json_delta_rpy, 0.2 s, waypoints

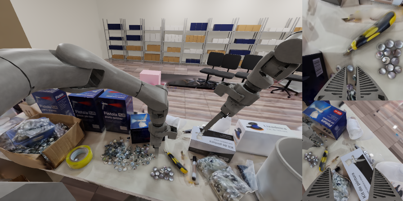R 246 -292 223, 26 22 -94, 64 -77 0, 119. L 228 -14 23, 10 -1 -99, -99 8 -10, 27. Base. Camera -229 25 635, 86 -1 -51, 0 -100 1

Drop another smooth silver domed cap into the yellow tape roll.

{"right": {"position": {"x": 0.0, "y": 0.0, "z": -0.1}, "rotation": {"roll": -0.1, "pitch": 0.0, "yaw": 0.0}}, "left": {"position": {"x": 3.1, "y": -0.1, "z": 2.3}, "rotation": {"roll": 0.4, "pitch": 4.4, "yaw": 0.1}, "grip": 0.24}}
